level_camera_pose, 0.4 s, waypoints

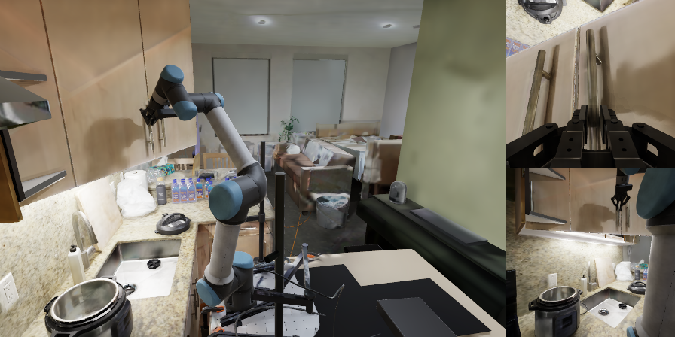R -443 124 1169, -55 65 53, -70 -1 -71, 12. Camera 1042, 0 28 96, 100 0 0
R389531542445565553430499429012

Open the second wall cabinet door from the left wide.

R409531531462564566413500450000
